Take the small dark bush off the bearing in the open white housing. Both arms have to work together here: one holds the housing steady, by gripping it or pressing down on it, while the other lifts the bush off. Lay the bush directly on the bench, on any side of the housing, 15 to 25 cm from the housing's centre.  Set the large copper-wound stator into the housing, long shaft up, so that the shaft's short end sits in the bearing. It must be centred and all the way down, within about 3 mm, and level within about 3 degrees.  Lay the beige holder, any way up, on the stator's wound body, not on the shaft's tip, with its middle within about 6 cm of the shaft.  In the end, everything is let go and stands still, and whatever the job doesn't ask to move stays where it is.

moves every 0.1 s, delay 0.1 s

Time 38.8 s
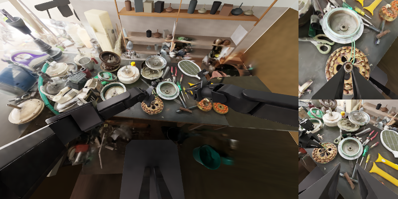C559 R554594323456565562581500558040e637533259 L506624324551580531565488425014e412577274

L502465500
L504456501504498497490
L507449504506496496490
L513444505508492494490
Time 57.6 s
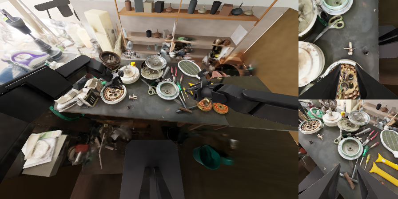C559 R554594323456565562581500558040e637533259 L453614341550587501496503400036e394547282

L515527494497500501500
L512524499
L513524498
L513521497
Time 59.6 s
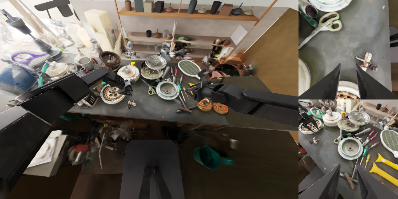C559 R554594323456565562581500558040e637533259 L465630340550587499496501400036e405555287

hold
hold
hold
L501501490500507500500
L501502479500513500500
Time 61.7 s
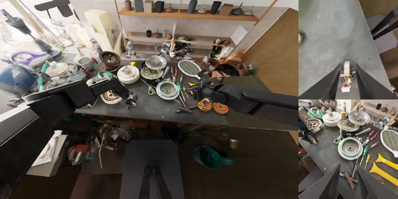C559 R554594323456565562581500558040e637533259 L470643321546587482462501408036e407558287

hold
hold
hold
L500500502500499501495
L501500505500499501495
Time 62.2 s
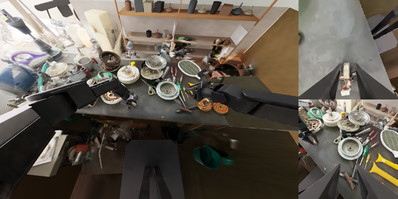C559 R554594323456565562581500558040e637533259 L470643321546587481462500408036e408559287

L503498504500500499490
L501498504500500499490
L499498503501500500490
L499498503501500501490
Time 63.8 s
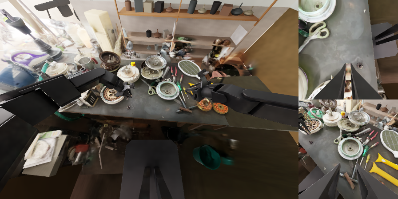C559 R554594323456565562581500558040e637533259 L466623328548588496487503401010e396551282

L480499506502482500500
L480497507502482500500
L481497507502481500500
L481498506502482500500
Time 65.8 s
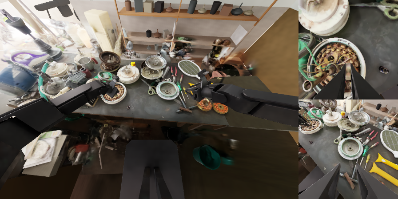C559 R554594323456565562581500558040e637533259 L438626342521586546578513439010e385558261

L498496501501496499500
L500496499
L503497499
L502497499
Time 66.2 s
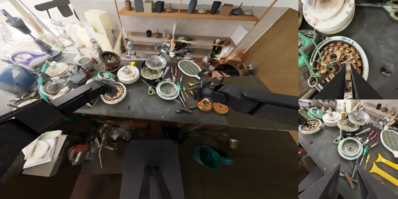C559 R554594323456565562581500558040e637533259 L437626343519586547581513443010e385559260

L501496500
L501496500
L501497500
hold
hold
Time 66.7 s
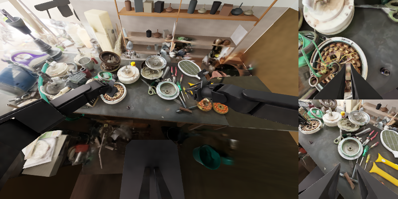C559 R554594323456565562581500558040e637533259 L437626343519586548581513443010e385559260

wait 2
L501504498
L502508496
L501507496
L501507498
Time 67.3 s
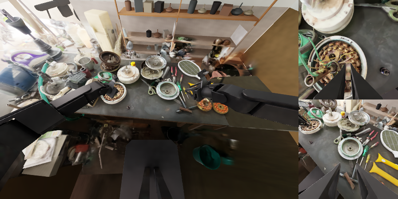C559 R554594323456565562581500558040e637533259 L437627342520586547582513444010e385559260

L502507500
L502509499
L502511499
L500512499
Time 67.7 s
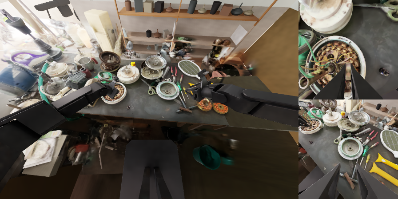C559 R554594323456565562581500558040e637533259 L438628341521585548581512443010e385560260

L499513499
L500510499
L500507499
L500505499
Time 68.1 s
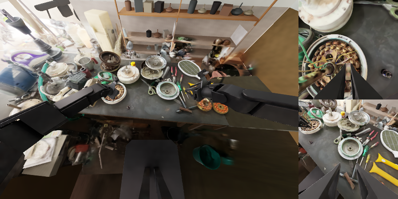C559 R554594323456565562581500558040e637533259 L438630341520585548582512444010e386561260

L500505500
L500505499
L500504500
L500503500
hold
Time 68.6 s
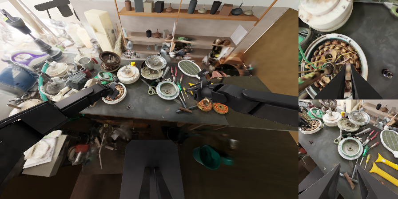C559 R554594323456565562581500558040e637533259 L438631341520586548582513444010e386561260

hold
hold
L500500500500500500520
L500500500500500500520
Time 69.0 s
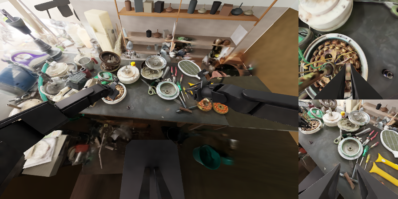C559 R554594323456565562581500558040e637533259 L438631341520586548582513444012e386561260

L500499500500501500514
hold
hold
hold
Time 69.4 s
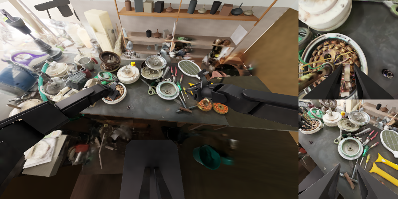C559 R554594323456565562581500558040e637533259 L438632341520586547581513443028e386561260

hold
L497494498
L495488496
L493477491
L490468487
L494459486
L500456486
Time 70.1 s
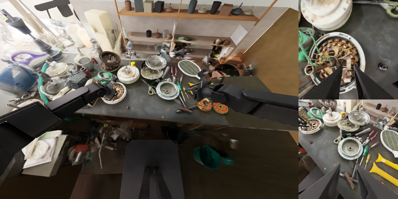C559 R554594323456565562581500558040e637533259 L435625338519586547581513443028e382557257

L509451488
L511449489
L510455493
L508461496
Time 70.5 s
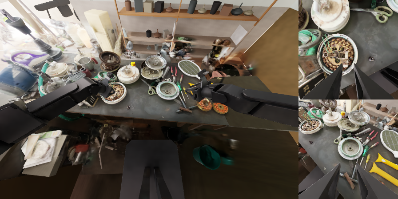C559 R554594323456565562581500558040e637533259 L437610332519587545581512443028e378551253

L504474500
L501484501
L499492501
L498493501
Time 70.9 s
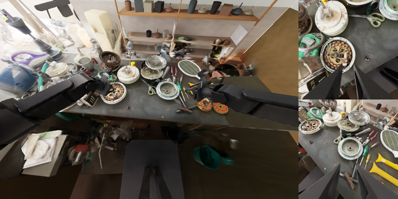C559 R554594323456565562581500558040e637533259 L439604331520586546581512442028e376549253

L498493501
L498493501
L499494501
L500496501
L500497501
L500498501
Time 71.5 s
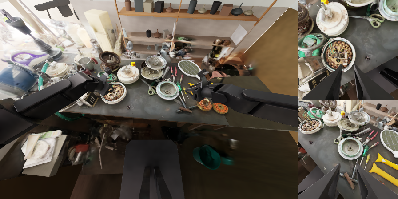C559 R554594323456565562581500558040e637533259 L439603331520586547581512442028e376549253

hold
hold
hold
hold
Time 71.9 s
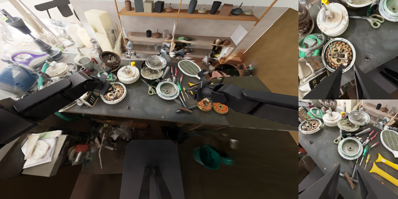C559 R554594323456565562581500558040e637533259 L438602331520586547581512442028e376549253

hold
hold
hold
hold
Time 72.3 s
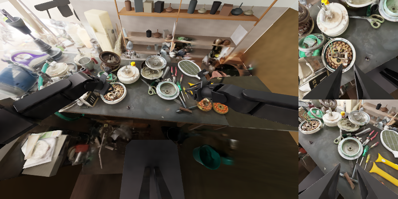C559 R554594323456565562581500558040e637533259 L439602331520586547581512442028e376549253

hold
hold
hold
hold
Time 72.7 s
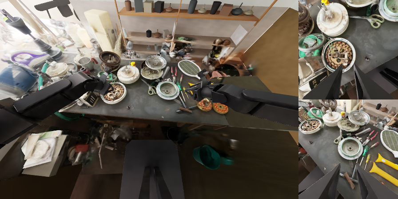C559 R554594323456565562581500558040e637533259 L439602331520586547581512442028e376549253

hold
hold
hold
hold
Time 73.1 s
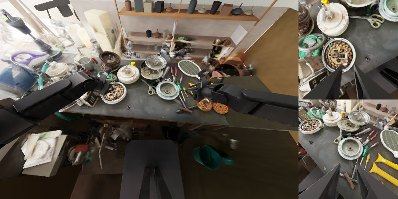C559 R554594323456565562581500558040e637533259 L439602331520586547581512442028e376549253

done
